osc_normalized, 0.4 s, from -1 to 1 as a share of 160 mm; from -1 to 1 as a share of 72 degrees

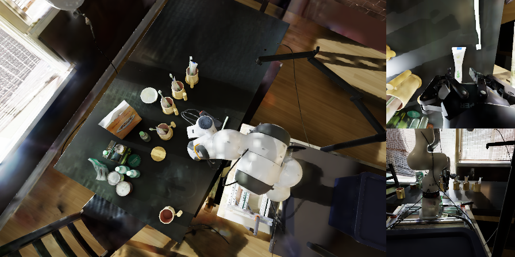R 344 -113 95, -1 1 -100, -95 31 1, 62. Camera 321 139 1337, 8 -23 -97, -95 -32 0

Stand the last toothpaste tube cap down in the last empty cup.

[-0.004, -0.004, -0.031, 0.002, 0.002, 0.002, -0.39]
